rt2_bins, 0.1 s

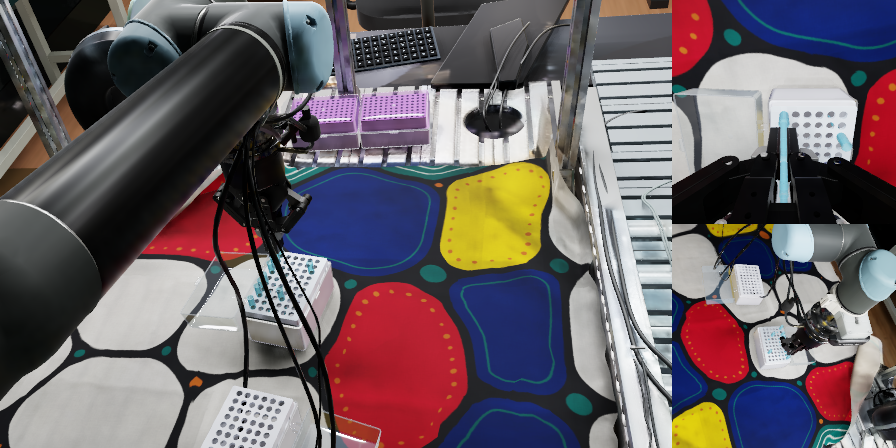R 660 21 98, 0 0 -100, -19 -98 0, 8. Camera -1 -248 738, 72 20 -66, 14 -98 -13

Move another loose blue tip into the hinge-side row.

0 127 127 131 128 128 128 197
